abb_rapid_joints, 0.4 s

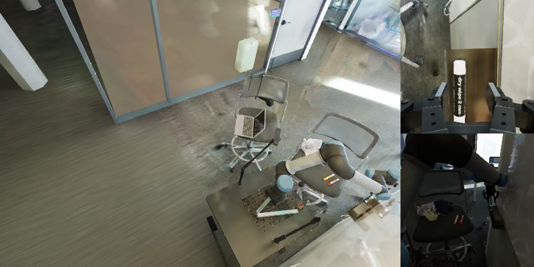R joints -221 -56 81 -123 -98 -40, 611 -398 177, 0 -19 -98, -2 -98 19, 40. Camera -904 -302 1730, 29 56 -78, 88 -47 0
MoveAbsJ [-220.9,-55.8,81.4,-122.9,-98.1,-40.3], vmax, fine, tool0;
g_MoveTo 40.1;

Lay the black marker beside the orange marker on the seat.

MoveAbsJ [-221.0,-55.1,82.0,-124.1,-98.1,-40.5], vmax, fine, tool0;
g_MoveTo 27.1;
